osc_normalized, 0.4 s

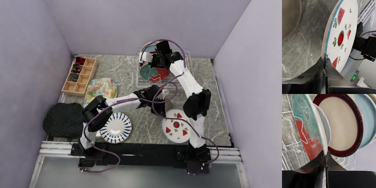R 508 -80 217, 52 38 -76, 84 -6 54, 6. L 201 -134 105, -8 -74 -67, -36 -61 71, 8. Camera -126 11 985, 47 0 -88, 3 -100 2

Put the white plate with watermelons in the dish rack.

[0.000, 0.000, 0.000, 0.000, 0.000, 0.000, 1.00, 0.000, 0.000, -0.003, -0.009, 0.003, 0.003, 1.00]
